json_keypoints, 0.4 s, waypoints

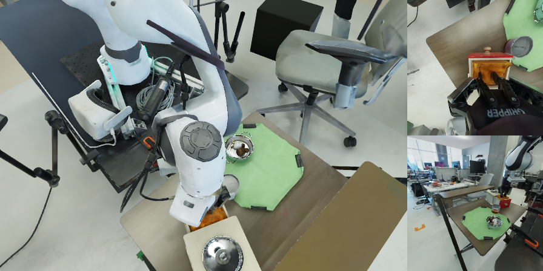R 579 -146 108, 1 0 -100, 34 94 0, 37. Camera 760 -299 810, -43 37 -82, 65 76 0
{"arm": {"points": [577.9, -145.6, 227.5, 569.3, -172.8, 107.5, 588.6, -119.4, 107.5]}}

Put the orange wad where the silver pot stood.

{"arm": {"points": [550.6, -137.5, 315.0, 548.0, -147.2, 195.0, 553.8, -128.0, 195.0]}}
